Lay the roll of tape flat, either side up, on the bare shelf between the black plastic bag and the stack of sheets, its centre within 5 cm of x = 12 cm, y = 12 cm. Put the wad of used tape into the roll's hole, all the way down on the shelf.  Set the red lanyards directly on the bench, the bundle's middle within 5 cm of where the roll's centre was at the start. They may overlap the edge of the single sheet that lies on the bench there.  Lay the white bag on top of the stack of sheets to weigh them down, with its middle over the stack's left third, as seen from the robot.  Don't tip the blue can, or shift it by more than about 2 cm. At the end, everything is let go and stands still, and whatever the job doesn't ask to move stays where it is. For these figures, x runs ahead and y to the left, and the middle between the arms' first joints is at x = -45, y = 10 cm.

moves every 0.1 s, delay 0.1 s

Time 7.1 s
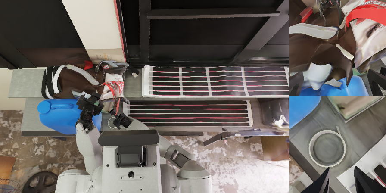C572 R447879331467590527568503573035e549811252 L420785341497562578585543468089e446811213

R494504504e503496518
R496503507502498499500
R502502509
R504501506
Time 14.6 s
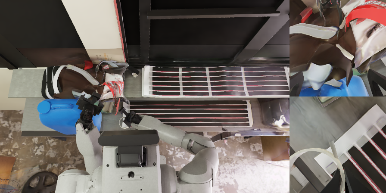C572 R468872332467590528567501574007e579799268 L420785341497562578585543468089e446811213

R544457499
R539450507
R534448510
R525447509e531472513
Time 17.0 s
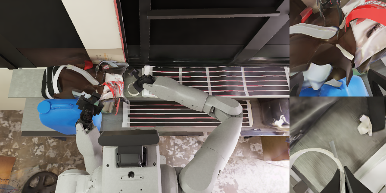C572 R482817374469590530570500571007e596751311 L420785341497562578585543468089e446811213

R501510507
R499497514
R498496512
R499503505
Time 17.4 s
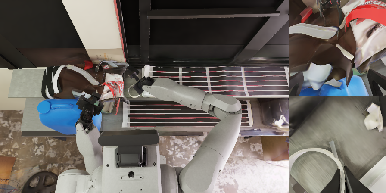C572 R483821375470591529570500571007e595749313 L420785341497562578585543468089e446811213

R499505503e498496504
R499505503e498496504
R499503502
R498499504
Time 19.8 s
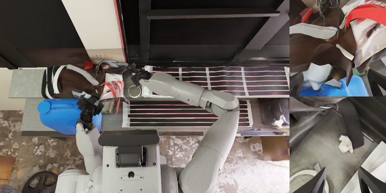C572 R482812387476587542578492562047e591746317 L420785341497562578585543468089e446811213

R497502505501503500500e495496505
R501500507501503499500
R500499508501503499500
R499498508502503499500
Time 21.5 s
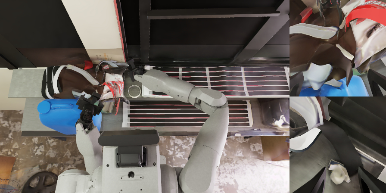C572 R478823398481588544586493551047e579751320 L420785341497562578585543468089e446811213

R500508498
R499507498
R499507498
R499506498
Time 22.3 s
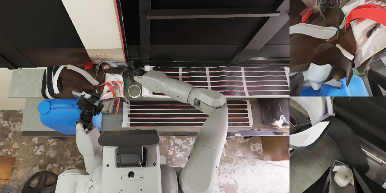C572 R477825398479587544586494551029e579752320 L420785341497562578585543468089e446811213

R501505497499500500472
R502504498499500499472
R501504498499500500472
R503492495
R505481492
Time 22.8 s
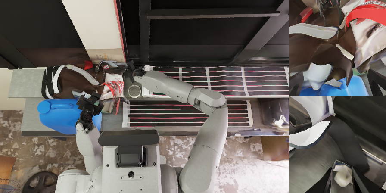C572 R477825398480587544586494551029e580751320 L420785341497562578585543468089e446811213

R506472491
R507468494
R505474501
R502484505
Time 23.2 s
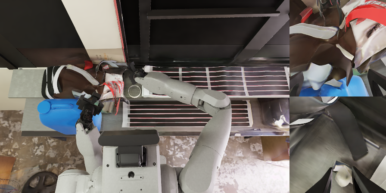C572 R479817393480588542585495552029e583750319 L420785341497562578585543468089e446811213

R500493502
R500495502
R500497501
R500497501
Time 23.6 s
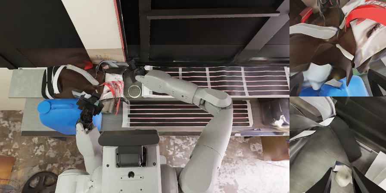C572 R479815394479588543586495551029e585748319 L420785341497562578585543468089e446811213

R500497501
R500498501
hold
R497499485499498500490
R495499470498497501490
R495499474498497501490
R497501474498498501490
R498502469498498501490
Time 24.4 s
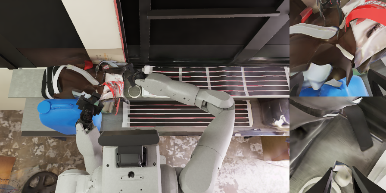C572 R477814385477588541584496554029e587749318 L420785341497562578585543468089e446811213

R499502474498498501490
R498504477498498501490e507497497
R498504479499498501490e506497497
R498503479
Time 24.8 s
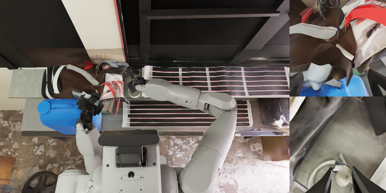C572 R477817372475590536581499558029e590749316 L420785341497562578585543468089e446811213

R498500487500499501490
R499505495
R501509499
R501510500
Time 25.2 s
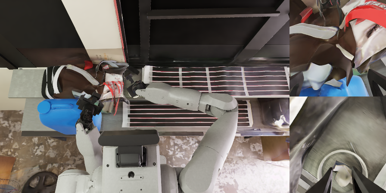C572 R476817369474589537581499559029e591749315 L420785341497562578585543468089e446811213

R500510499
R499509499
R499508499
R500508500
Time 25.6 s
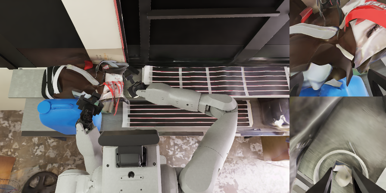C572 R477820370474589537581499558029e591751314 L420785341497562578585543468089e446811213

R499508500
R499506499
R498503499
R498501500500500501514
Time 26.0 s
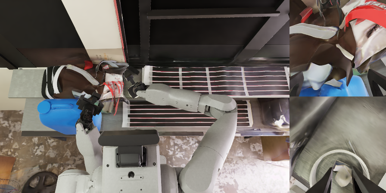C572 R477822369475590537581499558028e591751314 L420785341497562578585543468089e446811213

R498501500500500501511
R498500500500500500510
hold
hold
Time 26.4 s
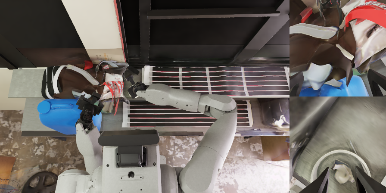C572 R476822369474589536581500558038e591751314 L420785341497562578585543468089e446811213

hold
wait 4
R502489497
R504478493
R505468491500498501528
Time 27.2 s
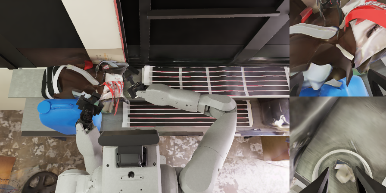C572 R476821366474590535581501559038e592750314 L420785341497562578585543468089e446811213

R507462494501496501528
R505453497502492501515
R501449493503488501500
R497446491503486501500
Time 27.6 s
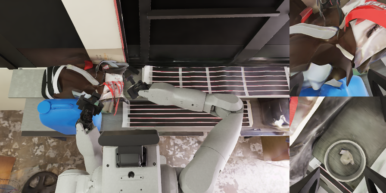C572 R477805363469589533574501567065e597743314 L420785341497562578585543468089e446811213

R497445492503486501500
R486450496503488501500e501464512
R477456498503490501500e491464518
R472469500502493501500
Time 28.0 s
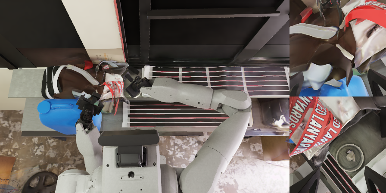C572 R473786360462587530562500578065e598733317 L420785341497562578585543468089e446811213

R474484500501496500500
R482497499
R488503499e489489510
R491499500e491486508
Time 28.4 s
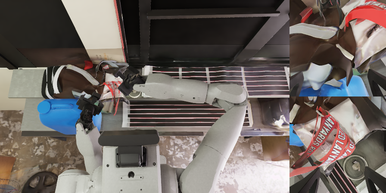C572 R464782359460587528559501581065e592728322 L420785341497562578585543468089e446811213

R492495503
R490491504
R491495502
R492497501
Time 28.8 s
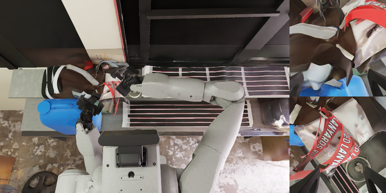C572 R461782359461588528558501581065e589726324 L420785341497562578585543468089e446811213

R494498501e495492504
R497498501e498492503
R499495502
R500498501
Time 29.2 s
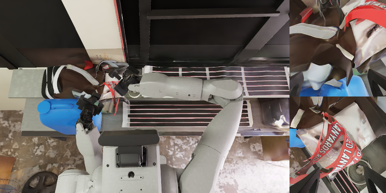C572 R460781360461587529559500581065e587724326 L420785341497562578585543468089e446811213

hold
hold
R495511498
R489523495
R488525496
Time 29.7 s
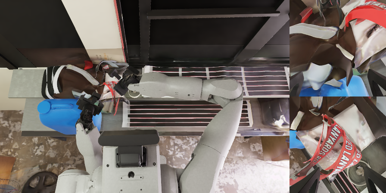C572 R458783360460587530559500581065e586725326 L420785341497562578585543468089e446811213

R490524497
R492518503
R493516506
R492516505e492517499
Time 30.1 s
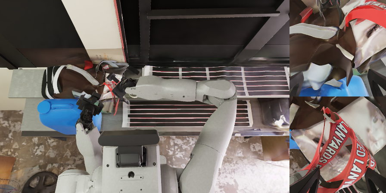C572 R455792360461588529559500581065e582731327 L420785341497562578585543468089e446811213

R491516505e492519499
R495514500
R498506498
R500501499500500500460
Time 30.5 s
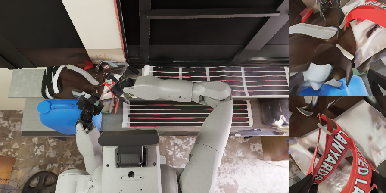C572 R452796362461587529560500580065e579735327 L420785341497562578585543468089e446811213

R501500499500500500460
R501500500500500500460
R500500500500500500470
R501501500500500500477
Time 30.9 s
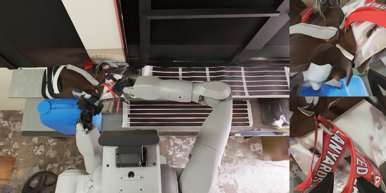C572 R452796362460587529560501580024e580735327 L420785341497562578585543468089e446811213

R501500500500500500477
R500500500500500500477
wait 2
R506484494
R512468488
R510475491
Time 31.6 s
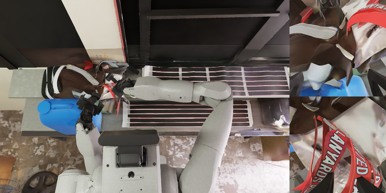C572 R454793357461588526558502581023e581734326 L420785341497562578585543468089e446811213

R505485504
R502497505
hold
hold
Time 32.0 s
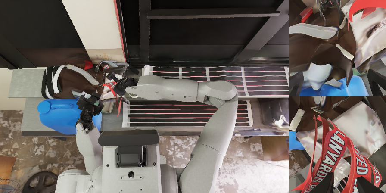C572 R455787359460587528559501581023e584731326 L420785341497562578585543468089e446811213

hold
R504501485500498500490 L500500500500500500460
R508502471500496500490 L500500500500500500460
R511504462500495500490 L500500500500500500460
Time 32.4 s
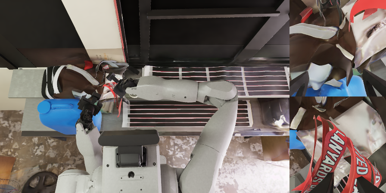C572 R456787354460587528556500583023e585731325 L420785341497562578585543468053e446811213

R510504477 L500500500500500500460
R507503478500499500490 L500500500500500500462e507499501
R506503472500499500490 L500500500500500500479e508499501
R505503464500497501490
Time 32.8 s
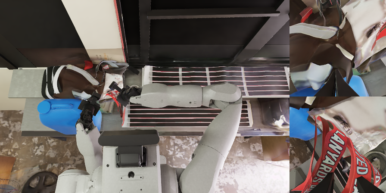C572 R460789343460587528554498584023e590732322 L420785341498562578585543469000e447811213

R504503474
R503512479
R501519478
R500523471499499500490
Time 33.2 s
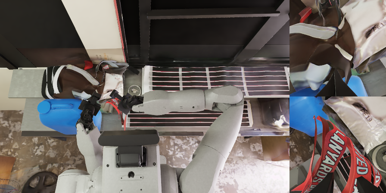C572 R462793334458587528553498585023e592735320 L421785341498562578585542468000e448811213

R496530475
R494533489500501501490e495536489
R492536494e493542486
R494528492e495534488
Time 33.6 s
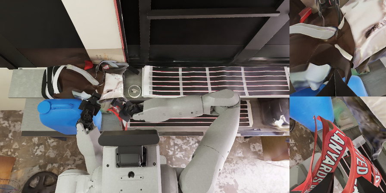C572 R461804327458587527552499585023e591744317 L421785341498562578585543468000e448811213

R494530493498501500490
R493533497499502500490
R490534499e489533488
R493523499e493530486
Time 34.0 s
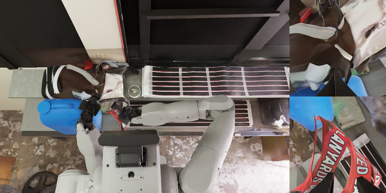C572 R459816327459587528554498584023e589755313 L421785341498562578585543468000e448811213

R493529494498501500490e492530485 L501502504499501499500
R491535496498502500490 L501504508497503498500
R487536498 L501503512497504498500
R490522500e490523489 L498501510
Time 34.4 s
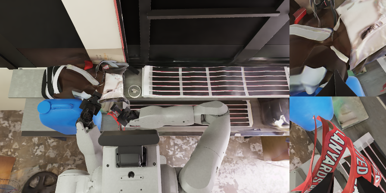C572 R456828327459587528556500583023e585765308 L422787343503565576584539463000e447812216

R491522501500501500490e489526485 L499501509499502499500e500501514
R489531500499503500490 L501503509497503498500e501501516
R487538500 L501505511496503497500
R489524498 L500500510
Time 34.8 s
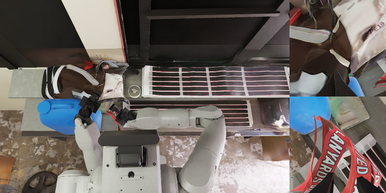C572 R453840329461588529558499581023e581773305 L422788346507568573584535459000e445812221

R488520503500501501490e488521487 L499501509499502499500
R486526505e484525483 L500503509498503498500
R486536507500503500490 L500505511497503498500
R490528497 L499501509
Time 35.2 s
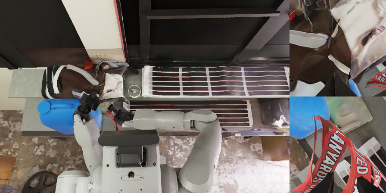C572 R449849333462587531560498580023e575780301 L422790349512570571584531455000e443813226

R488524497498501501490 L500501509498502499500e498500514
R485526504e482518489 L501503509497503498500e497500516
R484531512501503500490e476521487 L500503513497503498500
R490522504 L500500509
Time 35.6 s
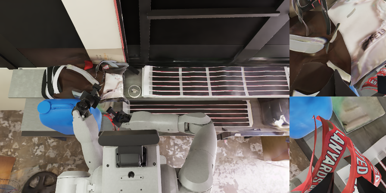C572 R444860335461587532562499578023e569785298 L423791353517572567583527451000e441813231

R488525496499501500490 L499501509498502499500
R486529501500502501490 L500504510497503498500
R486533508500503501490e475518486 L499504512497503498500
R486533505500503501490e475520482 L498500508
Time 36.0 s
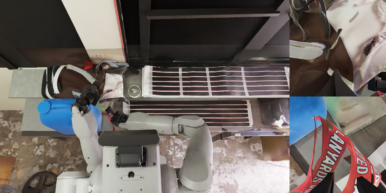C572 R441872336463587532564498577023e561790294 L424793356521574564581523447000e439813236

R489537498499504500490 L499499503
R490529498499504500490
R490522500499503501490
R492520502500503501490e483511487
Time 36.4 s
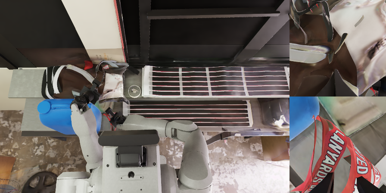C572 R438884336465588533568499573023e553796289 L423792357521574564581523446000e438813238

R493517501e484511486
R493516498499503501490
R495513498
R495509498
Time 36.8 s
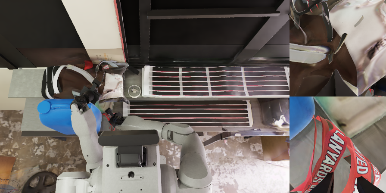C572 R436890337466587535571500570023e549798286 L423792357521574564581523446000e438813238

R496507499
R498507499
R499509498
R501511497
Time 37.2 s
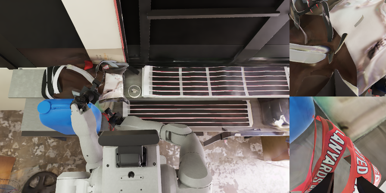C572 R434891339464586536571500570023e547799285 L423792357521574564581523446000e438813238

R502511496
R503510494
R503509493e498504493
R503509492498500499534e499504493
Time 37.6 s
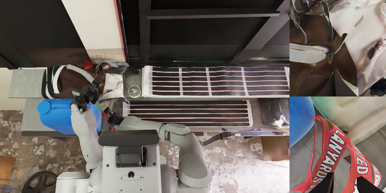C572 R433891340464585537571499570023e545799285 L423792357521574564581523446000e438813238

R504510491498500499534
R504508493498500498528
R502503498499500499508
hold
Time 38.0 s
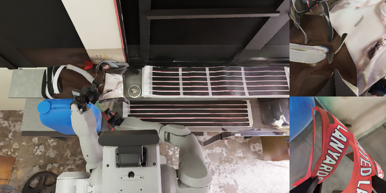C572 R434893338465587536571500570055e545800284 L423792357521574564581523446000e438813238

hold
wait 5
R502485497 L500507506
R504471495 L500515512
R504474497 L500515510
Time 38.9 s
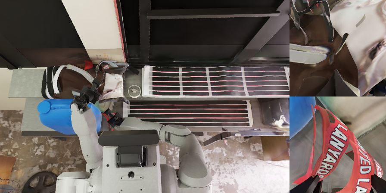C572 R435890334466588534570499571055e548800283 L422795359520574564581524446000e438813238

R508473498504499502500 L502512509
R512467498507497501500 L503512511
R513468497507497501500 L502511510e500500503
R517470498509496501500e530496495 L502514510e499500502
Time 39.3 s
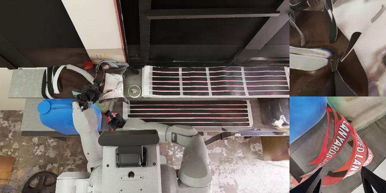C572 R439879331464585537568497573055e558799283 L423800363521574564581523446000e440813239

R519470494512494501500e534494494 L502515510
R520471492512494501500 L502515510
R521472491512493500500 L507508505
R520467494513493500500 L511503501
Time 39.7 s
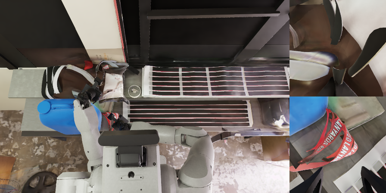C572 R447871326460580546560485578055e570796281 L422806366520575563581523447000e440813239

R518467500512494501500e530491494 L512502499
R518466502513493501500e530491492 L515501498
R519465501514492500500 L514501496
R515476498509494500500 L511501496e501500494
